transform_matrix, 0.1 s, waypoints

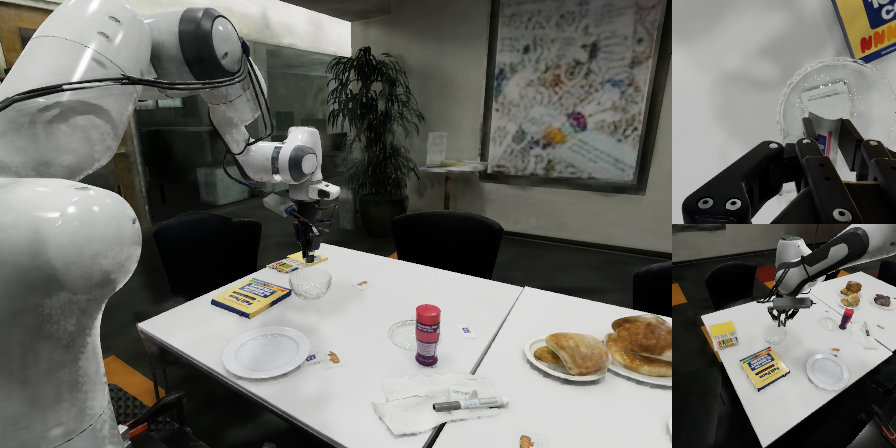R 674 188 129, 0 2 -100, 47 88 2, 25. Camera -108 -440 509, 79 54 -28, 56 -83 -3
matrix: -0.885 0.466 -0.005 0.674 0.466 0.885 0.024 0.188 0.015 0.019 -1.000 0.129; gripper: 0.025

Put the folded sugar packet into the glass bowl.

matrix: -0.906 0.423 -0.021 0.688 0.423 0.906 0.002 0.202 0.020 -0.007 -1.000 0.082; gripper: 0.012
